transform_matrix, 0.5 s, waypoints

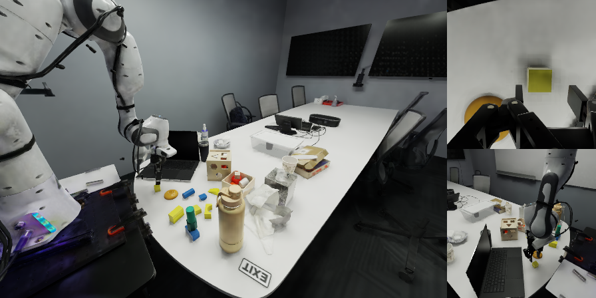R 349 186 65, -19 6 -98, 28 96 1, 54. Camera 189 -573 584, 57 69 -44, 77 -64 -1
matrix: -0.940 0.281 -0.193 0.349 0.274 0.960 0.062 0.186 0.202 0.005 -0.979 0.065; gripper: 0.054

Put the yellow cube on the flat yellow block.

matrix: -0.939 0.284 -0.195 0.339 0.277 0.959 0.062 0.188 0.204 0.004 -0.979 0.023; gripper: 0.053
